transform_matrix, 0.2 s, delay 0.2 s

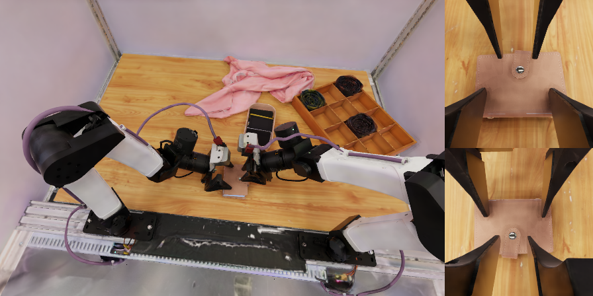R 177 -36 67, -3 83 -55, 100 2 -2, 31. L 177 5 43, 2 -93 -36, -100 -1 -1, 70. Camera -116 -3 714, 50 5 -86, 11 -99 0
right matrix: 0.003 1.000 -0.030 0.177 0.550 0.024 0.835 -0.036 0.835 -0.019 -0.550 0.067; gripper: 0.031
left matrix: -0.001 -1.000 0.016 0.177 -0.362 -0.015 -0.932 0.005 0.932 -0.007 -0.362 0.043; gripper: 0.070

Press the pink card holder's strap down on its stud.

right matrix: -0.004 0.999 -0.038 0.177 0.542 0.034 0.840 -0.035 0.840 -0.017 -0.542 0.070; gripper: 0.030
left matrix: 0.012 -1.000 0.001 0.170 -0.408 -0.006 -0.913 0.010 0.913 0.011 -0.408 0.031
